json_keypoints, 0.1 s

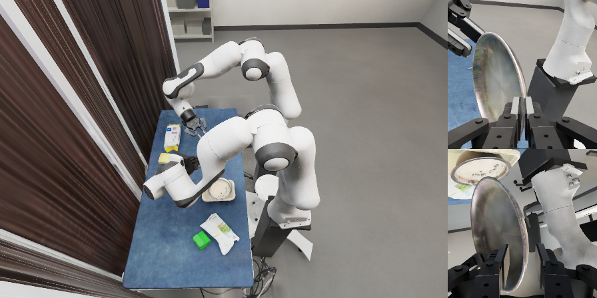R 434 -41 264, -64 69 -35, -77 -59 24, 24. L 418 101 262, -49 -79 -35, -87 44 23, 3. Camera 265 714 1116, 5 -62 -78, -100 -7 -1
{"right": {"points": [510.8, -123.5, 305.7, 451.1, -28.0, 259.0, 417.3, -54.1, 269.4]}, "left": {"points": [477.6, 196.7, 305.0, 408.2, 106.6, 265.2, 428.6, 96.3, 259.7]}}

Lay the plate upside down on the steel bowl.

{"right": {"points": [525.6, -139.4, 312.3, 465.7, -44.0, 265.5, 432.0, -70.1, 276.1]}, "left": {"points": [476.6, 198.0, 305.1, 409.1, 106.6, 265.2, 426.5, 98.0, 260.5]}}
